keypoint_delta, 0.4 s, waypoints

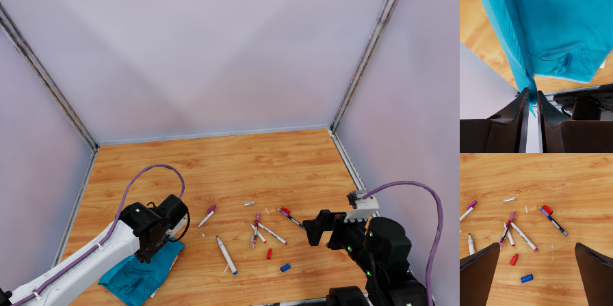R 236 616 262, -24 41 88, 96 25 14, 87. L -276 696 211, -35 91 22, 69 41 -60, 9. Camera 830, -2 77 64, 100 2 0

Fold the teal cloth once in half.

R500500500 L535545469475482533489484520
